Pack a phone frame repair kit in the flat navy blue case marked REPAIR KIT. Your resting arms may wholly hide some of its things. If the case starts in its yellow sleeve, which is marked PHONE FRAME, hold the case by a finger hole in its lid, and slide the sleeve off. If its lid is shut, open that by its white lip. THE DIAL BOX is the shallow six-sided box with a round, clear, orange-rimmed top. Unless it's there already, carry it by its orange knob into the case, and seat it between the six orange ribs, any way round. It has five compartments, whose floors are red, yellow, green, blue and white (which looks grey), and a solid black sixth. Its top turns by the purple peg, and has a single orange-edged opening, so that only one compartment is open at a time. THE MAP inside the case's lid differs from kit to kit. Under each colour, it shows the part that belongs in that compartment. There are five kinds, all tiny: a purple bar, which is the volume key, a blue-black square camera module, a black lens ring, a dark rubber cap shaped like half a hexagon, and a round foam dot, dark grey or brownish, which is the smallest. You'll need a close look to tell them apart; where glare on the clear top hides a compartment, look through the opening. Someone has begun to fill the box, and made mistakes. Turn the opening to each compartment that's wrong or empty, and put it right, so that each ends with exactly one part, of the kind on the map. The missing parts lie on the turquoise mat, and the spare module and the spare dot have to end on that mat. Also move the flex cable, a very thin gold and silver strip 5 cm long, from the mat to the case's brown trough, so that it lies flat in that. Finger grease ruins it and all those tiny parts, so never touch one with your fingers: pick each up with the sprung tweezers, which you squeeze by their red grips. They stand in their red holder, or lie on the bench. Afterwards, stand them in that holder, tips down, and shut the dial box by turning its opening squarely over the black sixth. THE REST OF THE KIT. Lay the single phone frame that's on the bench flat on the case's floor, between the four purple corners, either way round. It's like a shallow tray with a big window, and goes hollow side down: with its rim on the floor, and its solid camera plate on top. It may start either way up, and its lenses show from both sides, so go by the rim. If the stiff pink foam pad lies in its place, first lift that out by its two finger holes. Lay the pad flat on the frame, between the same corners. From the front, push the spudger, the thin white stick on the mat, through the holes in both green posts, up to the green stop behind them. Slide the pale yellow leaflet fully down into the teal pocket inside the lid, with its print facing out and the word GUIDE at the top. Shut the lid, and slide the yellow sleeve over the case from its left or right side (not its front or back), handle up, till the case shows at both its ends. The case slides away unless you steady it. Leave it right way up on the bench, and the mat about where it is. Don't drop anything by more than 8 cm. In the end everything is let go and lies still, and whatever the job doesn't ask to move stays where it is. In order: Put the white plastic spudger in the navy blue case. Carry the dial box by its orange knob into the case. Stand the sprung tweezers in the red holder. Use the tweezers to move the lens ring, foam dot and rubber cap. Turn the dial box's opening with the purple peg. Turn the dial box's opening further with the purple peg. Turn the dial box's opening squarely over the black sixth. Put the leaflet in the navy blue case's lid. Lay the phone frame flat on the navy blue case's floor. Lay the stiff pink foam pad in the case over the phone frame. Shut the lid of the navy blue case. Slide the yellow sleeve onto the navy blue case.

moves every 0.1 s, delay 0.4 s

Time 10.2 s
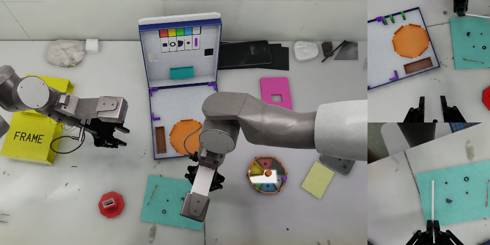C571 R514706277491595470408503538002e585600277 L467695308558581490482500402026e383626248

R502496505502519499499
R501496505502519499499
R501496506502519499499
R501497505502519499499
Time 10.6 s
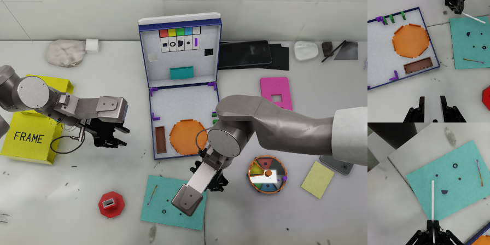C571 R515706279486596475421504561002e590600275 L467695308558581490482500402026e383626248

R501497505502519499499
R501498504501519499499e513512493
R501498504501519499499e513515493
R501498503501519499499
